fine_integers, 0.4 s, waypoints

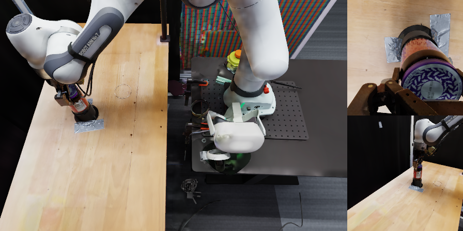R 667 111 158, 2 -2 -100, -17 98 -2, 71. Camera 248 536 884, 3 -45 -89, -100 -8 0
66698,11114,15838,-2716,31153,-282,7077

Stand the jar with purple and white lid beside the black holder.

65432,7773,21056,-2628,31329,-48,5483
